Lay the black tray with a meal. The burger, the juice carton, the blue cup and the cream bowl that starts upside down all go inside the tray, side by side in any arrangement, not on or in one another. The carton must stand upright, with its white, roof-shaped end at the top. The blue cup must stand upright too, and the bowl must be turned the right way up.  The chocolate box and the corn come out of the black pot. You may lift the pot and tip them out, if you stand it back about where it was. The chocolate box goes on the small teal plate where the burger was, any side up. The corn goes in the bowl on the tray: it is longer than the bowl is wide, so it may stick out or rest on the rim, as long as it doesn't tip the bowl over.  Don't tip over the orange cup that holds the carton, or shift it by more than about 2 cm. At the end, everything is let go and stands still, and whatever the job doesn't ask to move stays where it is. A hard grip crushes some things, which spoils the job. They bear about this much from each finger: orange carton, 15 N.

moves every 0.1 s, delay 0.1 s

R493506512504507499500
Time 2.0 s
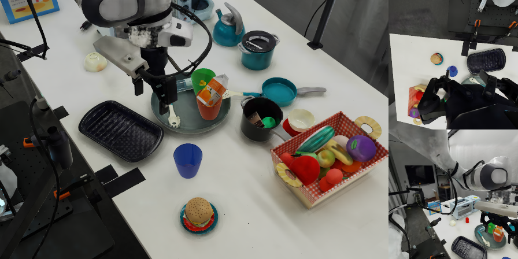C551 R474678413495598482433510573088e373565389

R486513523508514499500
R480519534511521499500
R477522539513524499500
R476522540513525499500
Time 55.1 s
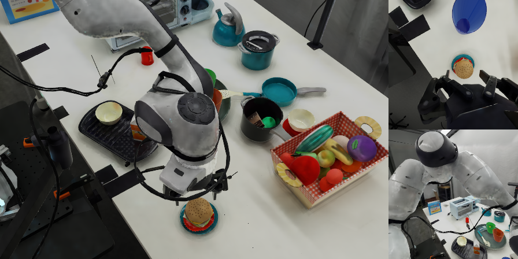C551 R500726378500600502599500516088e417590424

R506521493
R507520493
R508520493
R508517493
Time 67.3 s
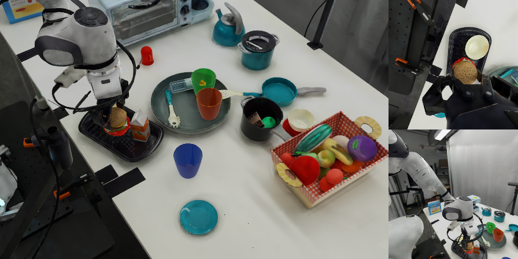C551 R443722440500600500547500588063e362575429

hold
hold
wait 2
R500511500
R500520501
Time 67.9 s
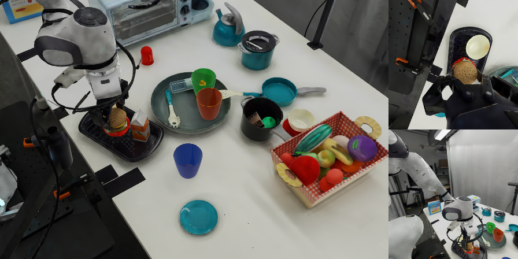C551 R443722440500600500547500588063e362575429

R501523500
R503521502
R505517505
R506514507503499501490
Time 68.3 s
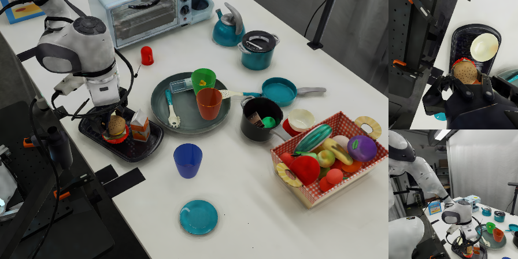C551 R441730438500600498548502587063e367577433

R506512506
R506510505
R506510504
R506510503
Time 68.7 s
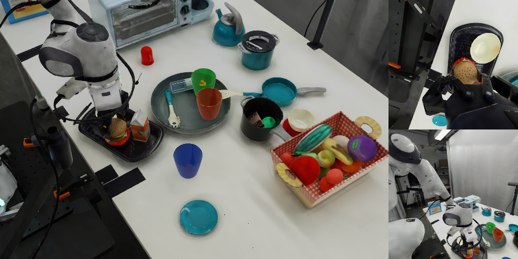C551 R441733440499600499549501587063e370579436

R506510502
R506508501
R506506501
R506503501
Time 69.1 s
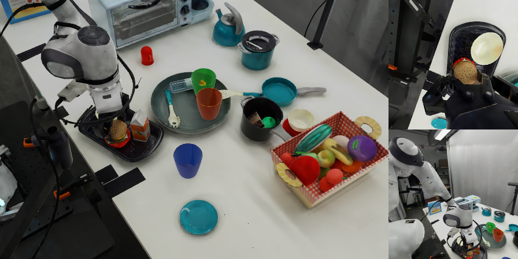C551 R442735440499600499548501587063e371580438

R505502501
R505501501
R504501501
R504501501
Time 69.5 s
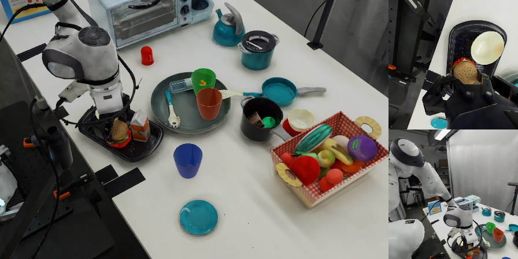C551 R442736440500600499548501588063e372581439

R502501501
hold
hold
hold
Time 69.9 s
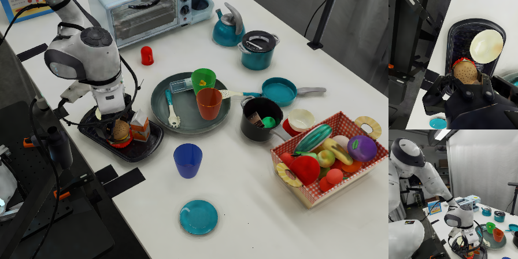C551 R443736440500600500548500588063e373581439

hold
R499500500500500500517
R499500500500500500517
R499500500500500500517
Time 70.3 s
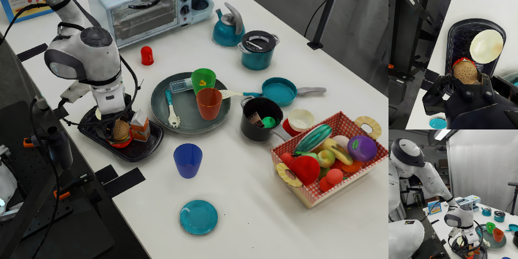C551 R443736440500600500547500588072e373581439

R499500499500500500507
hold
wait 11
R500491501
R500483501
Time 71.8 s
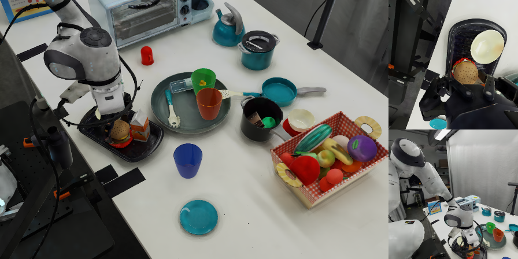C551 R443736440500600500548500588080e372580438

R499476502
R493472504
R489472507502502503500
R486473508502502503500
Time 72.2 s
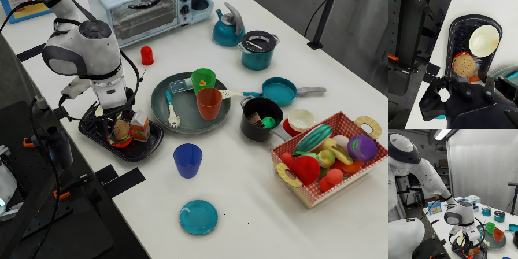C551 R446729438503600498546500589080e369578435

R488467507502502504500
R490459505501502503500
R504462498500502503500
R518466491
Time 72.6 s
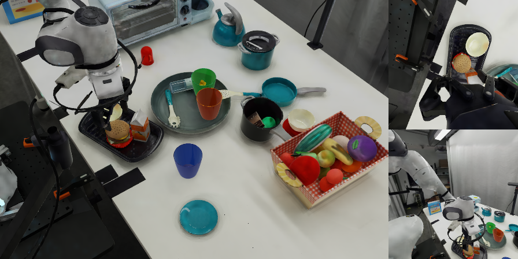C551 R445718439500600502546498589080e361574427

R529470484498502500500
R538476482498496500508
R543482482499489501508
R534488488499489502506
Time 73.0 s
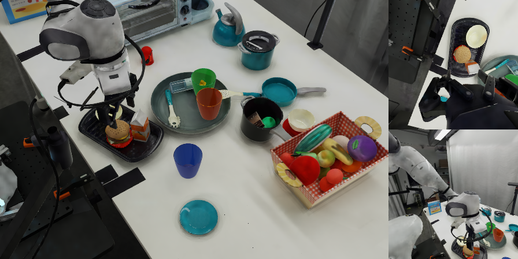C551 R452712433502600500545500589085e360573426

R534493491501485503500e537493489
R534496494502480503500
R538497493502476502500
R543498491502474502500
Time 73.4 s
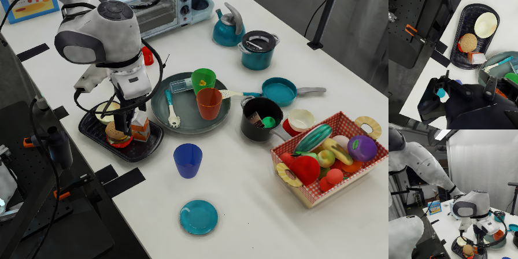C551 R463711425501600497528503596088e370572424

R546498491503473501500
R547498492504473501500
R548497493505473500500
R547496492505473500500
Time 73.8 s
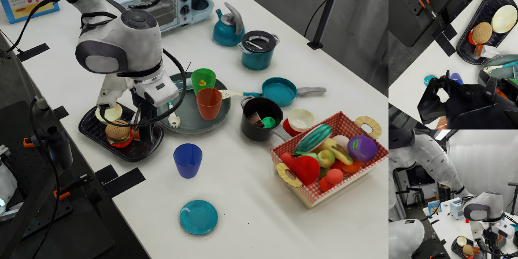C551 R474712419500600497501503600088e383572419

R544496491503474500500
R538496492501477500500
R531498494500480501500
R519500498499486502500
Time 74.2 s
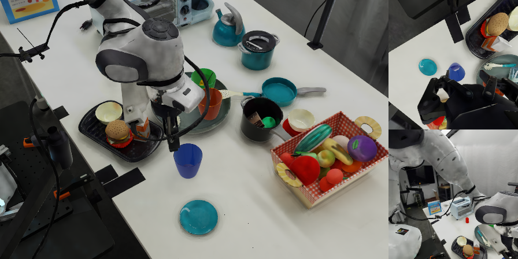C551 R486711416502600501480500598088e392573416

R515502499498489503500
R512503499498490503500
R512503499498491503500
R511503498498492503500
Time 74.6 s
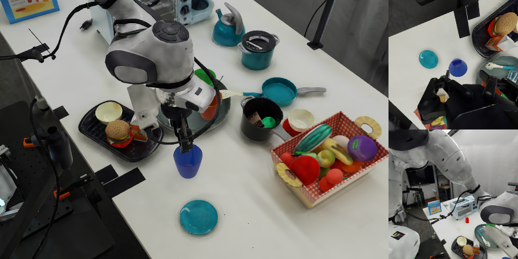C551 R490711414502600501468500595088e395574417

R510503498499493503500
R509503499499494503500
R509503499499494503500
R508503500499494503500
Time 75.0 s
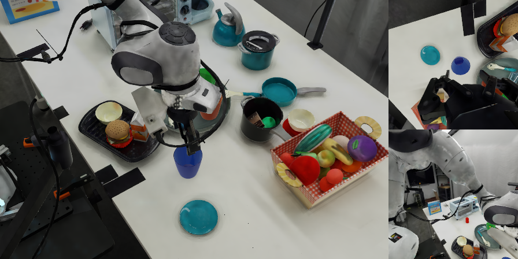C551 R494711412502600501461500592088e397575418

R505503502499496503500
R503503503499498503500
R501503504499499503500
R500503505499499503500
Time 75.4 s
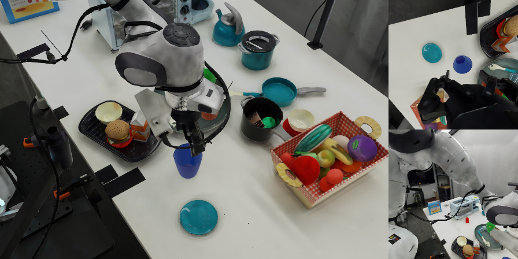C551 R495710411502600501458500591088e398576419

R499503505
R499503505
R500503504
R501502502
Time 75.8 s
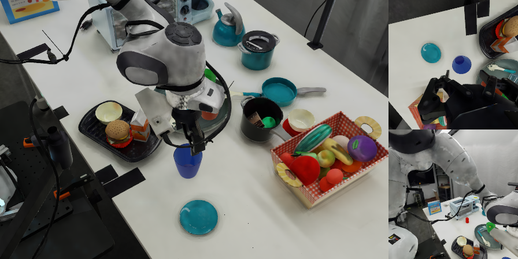C551 R495711412500600500457500590088e399576419

hold
hold
hold
hold
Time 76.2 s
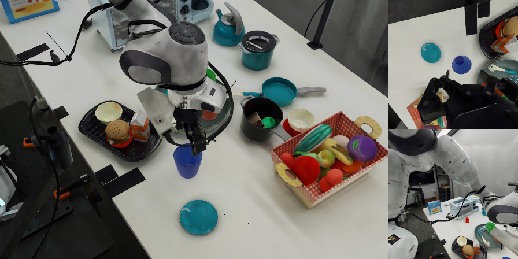C551 R495711412500600499457500590088e400577421

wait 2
R499514501
R499526501
R499534499
R502528495
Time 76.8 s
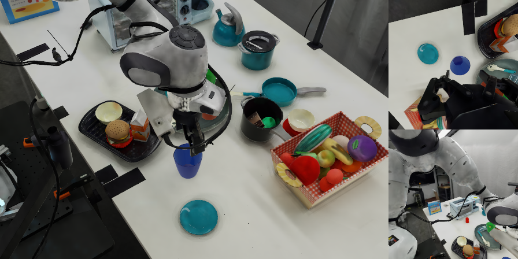C551 R494716414498600502459497591088e401579422

R504525494497498498500
R506522495498498498500
R506516496498498497500
R505515495498498497500
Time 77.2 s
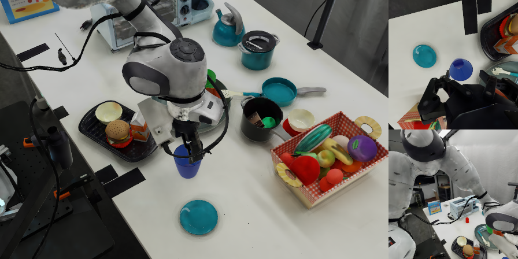C551 R494722414498600501459498591088e405582425

R505513495498498497500
R505513496499498498500
R505509496499498498500
R505509495499498498500
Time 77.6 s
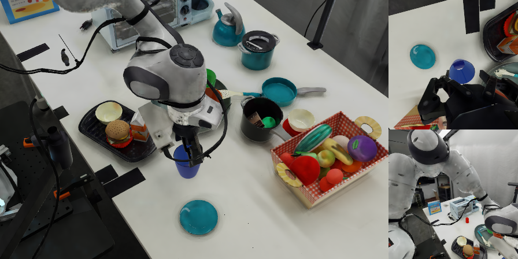C551 R494726414498600501460498591088e407584427

R505509495498498498500
R503511496499498498500
R502514497498497498500e507506502
R500513498498497498500
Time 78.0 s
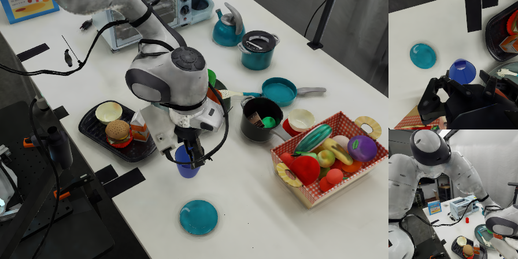C551 R495727413499600501460499592088e408585427

R498512499498497499500
R499509498498498499500
R501505496498498498500
R503502495
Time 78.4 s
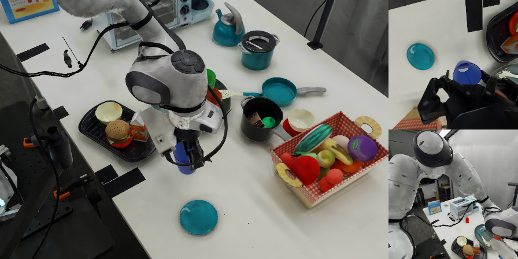C551 R494730414498600501459498591088e409586427

R503501495
R502501496
R500501497
R499501498
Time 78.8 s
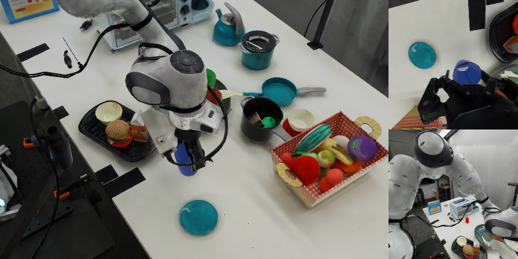C551 R496730413500600500458500591088e409587428

R498501499
R497500500
R498500500
hold
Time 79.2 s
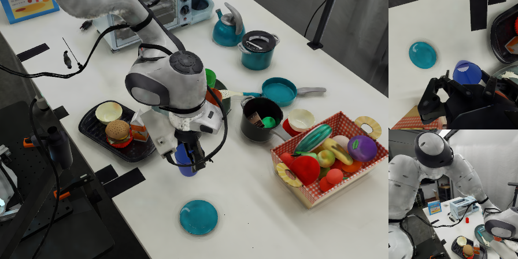C551 R495730412500600499458501591088e409587428

hold
hold
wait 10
R499499501501500500469
R499499501501500500469
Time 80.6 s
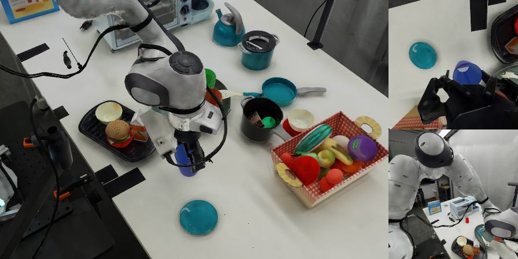C551 R495730412500600499458501591084e409587428

R499499501501500500473
R499499500500500500480
R499500500500500501480
R499500500500500500480
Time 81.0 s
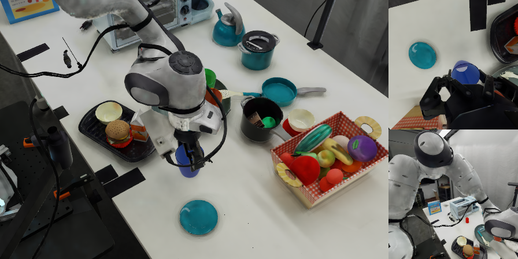C551 R495730413500600500458500591077e409586427

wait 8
R499486500500497500490
R498472501500494500490
R491464503500486500490
R483461507500480501490
R473465511501476502490
R468469512501473503490
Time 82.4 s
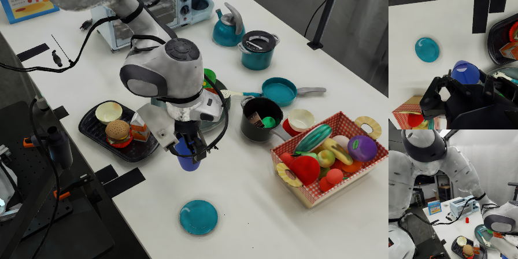C551 R494720414502600498443503582077e403580422

R465473513502473503490
R464475512502472503490
R463477512502472502490
R463479513502472501490
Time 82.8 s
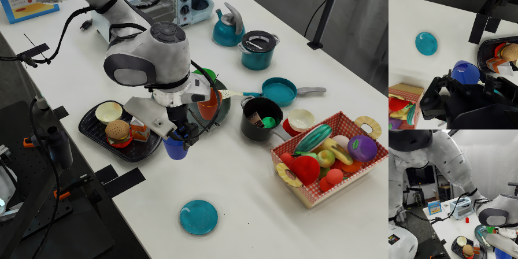C551 R485714418501600498422502562077e395573412

R463481514502473501490
R464483515503473501490
R465485516503474500490
R465487516503475500490
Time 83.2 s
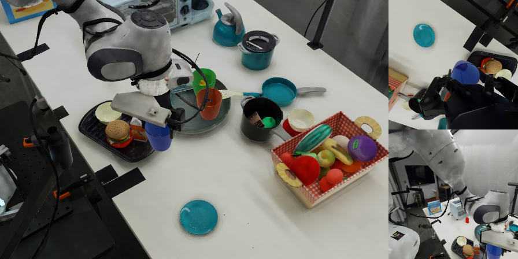C551 R474710422500600497406501534077e389568397

R466491516503476500490
R466494515502476500490
R477496509501484500490
R481501504500484500490
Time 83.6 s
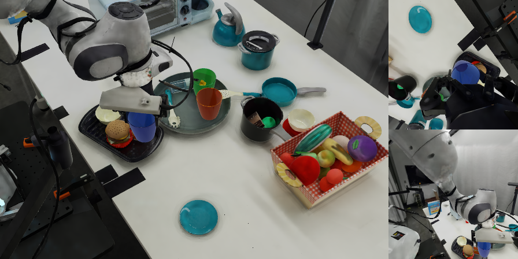C551 R463708428500600500400500510077e385567385

R486504500500485500490
R488507498499485500490
R493506497499490500490
R498507496498493500490
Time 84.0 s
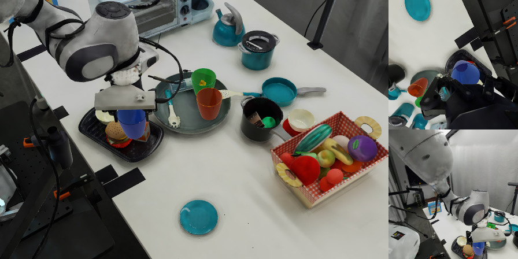C551 R457710430500600501400500495077e384567381

R502509495498496499490
R504510494498497499490
R505512493498498500490
R506513491497498500490
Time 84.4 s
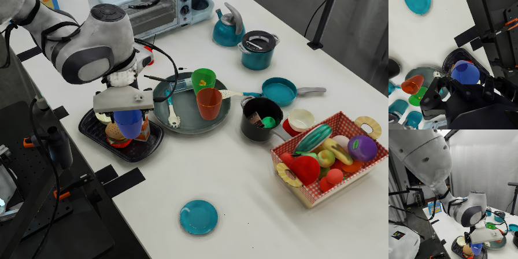C551 R455712431500600503401500489077e385567382

R507513491497499500490
R508513491496499500490
R509511491496500500490
R510508491496501499490
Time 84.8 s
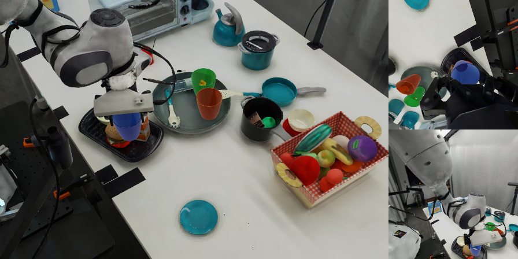C551 R454714431499600503401500487077e386567384

R511505490496501499490
R511503490497501499490
R510502491497502499490
R510502491497502500490
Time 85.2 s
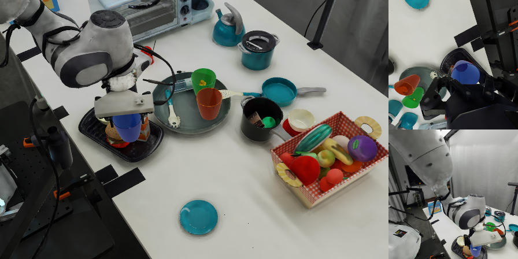C551 R455715431500600502401500486077e386567387

R509502492497502500490
R508501495
R506500498
R503500499
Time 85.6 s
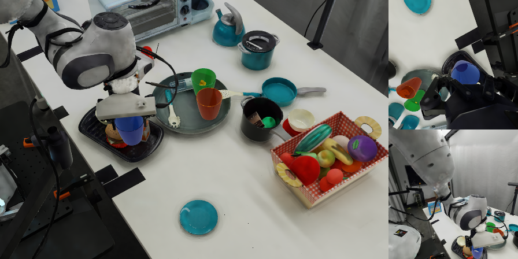C551 R457716429500600500401500488077e387567388

hold
hold
hold
R498499500
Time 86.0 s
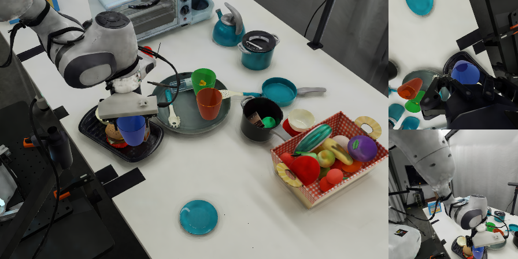C551 R457716429500600499401500488077e387567390

R498499500
R498499501
R499499501
R499498501
R499498501
R499499501
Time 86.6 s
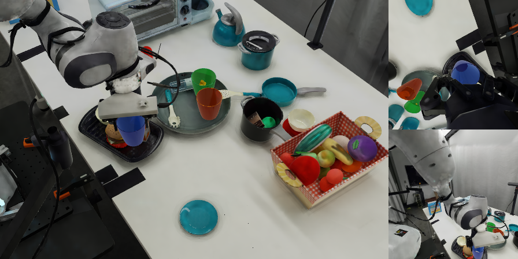C551 R457716429500600499401500488077e387567390

R499499501
hold
hold
hold
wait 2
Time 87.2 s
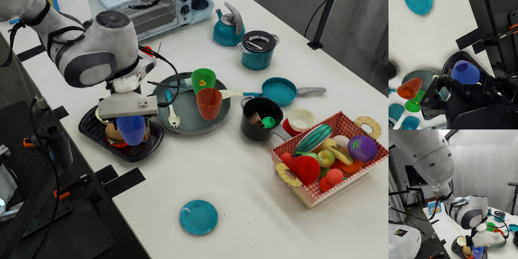C551 R457716429500600500401500488077e387567389

hold
R500511498
R500520497
R502525496
R505527494497499497490
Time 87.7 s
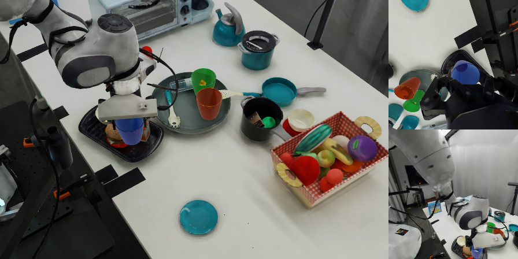C551 R455718430496600504401497488077e387567393

R508526492495499495490
R509520491494499495490
R509518491494499496490
R510515491495500496490
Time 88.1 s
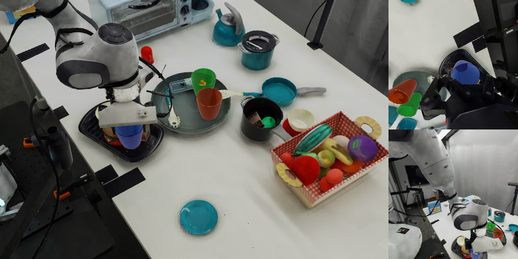C551 R455724430497600503401497487077e388569405

R511514492496500496490
R511514492496500496490
R510514493497500497490
R510515493497500497490
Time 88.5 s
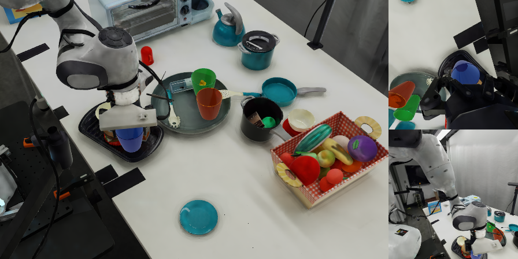C551 R455726430497600503401498487077e389570411

R510513493497500497490
R510510492496500497490
R509508492496500497490
R508506493496501497490
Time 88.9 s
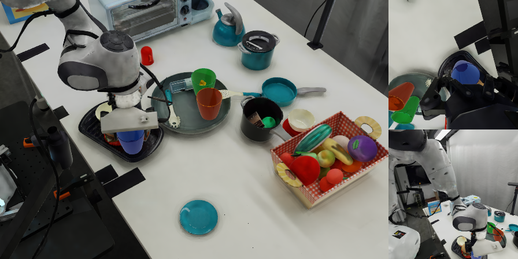C551 R455728430497600503401498487077e390571414

R507506494497501497490
R507506494497501497490
R506505495497501498490
R504504496
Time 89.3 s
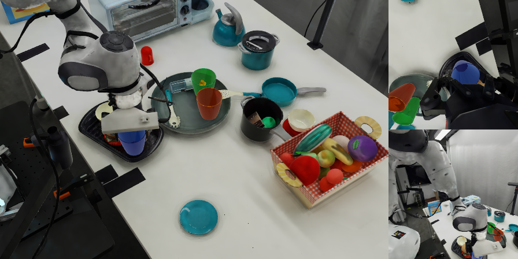C551 R457729429499600501401499487077e390572415

R503502497
hold
hold
hold
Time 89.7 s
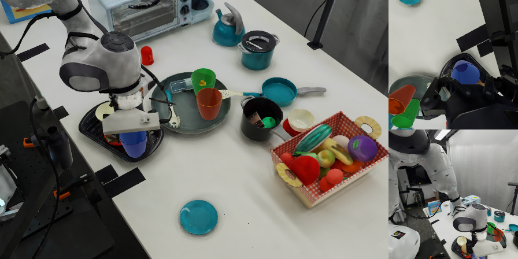C551 R457730428500600500401500487077e391573417

hold
R500500500500500500514
R500500500500500500511
R500500500500500500511
hold
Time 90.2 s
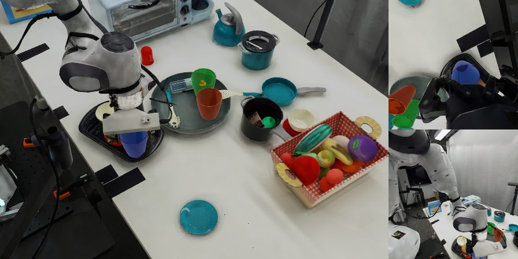C551 R458730428500600499401500487088e391573417

hold
R499500502
R499500502
R499500501
R499500501
hold
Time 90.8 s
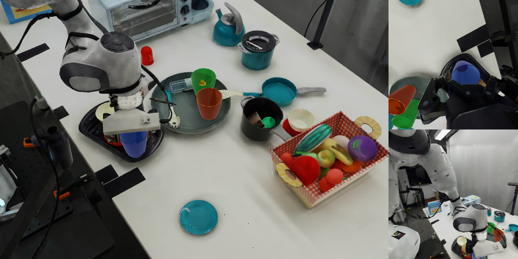C551 R458730428500600499401500487088e390572417

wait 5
R499491500
R499483500
R499475501
R494470504
R490469507504501502500
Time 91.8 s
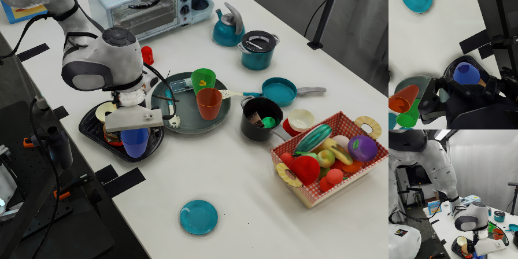C551 R461725426502600495401502486088e389571411

R485469508505502502500
R482464515507506503500
R482456521507510503500
R482453534507516502500
